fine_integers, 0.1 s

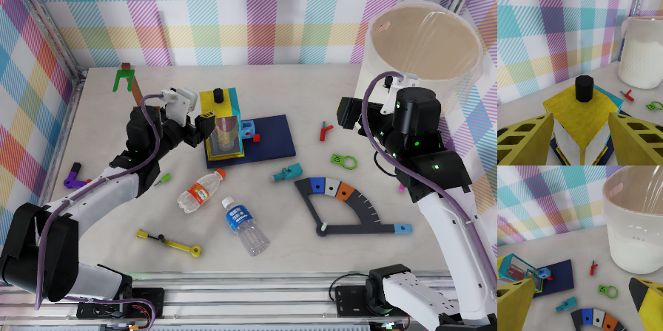R 325 -252 335, 89 11 -44, 0 -97 -25, 93. L 402 108 242, 80 -57 -19, -58 -81 1, 53. Camera -166 -6 948, 50 1 -87, -1 -100 -1
32492,-25238,33547,-24953,1976,-15206,9300,40175,10819,24172,20567,-6442,16920,5313

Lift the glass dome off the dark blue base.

32492,-25239,33551,-24952,1976,-15208,9300,40171,10627,24687,20310,-6569,17096,5342
